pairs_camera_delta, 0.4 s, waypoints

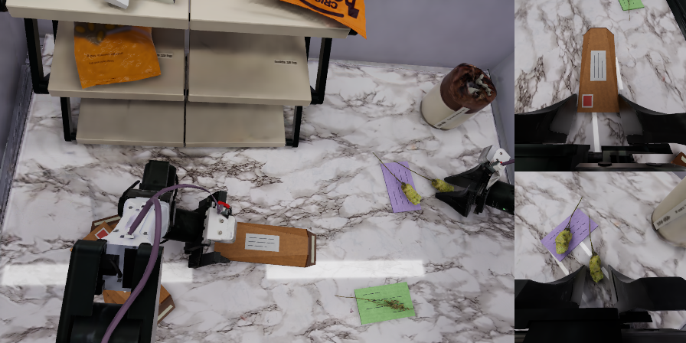R 435 32 965, -77 -35 54, 59 -72 37, 45. L -59 136 847, 84 25 48, -7 93 -36, 80. Camera 858, 15 -35 -92

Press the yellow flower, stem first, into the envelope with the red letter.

R: position x=+0 y=+2 z=+0 rotation rx=-0.8 ry=+0.7 rz=+0.0 grip=-2 | L: position x=+1 y=-5 z=+2 rotation rx=+1.2 ry=-0.6 rz=+0.4 grip=-13
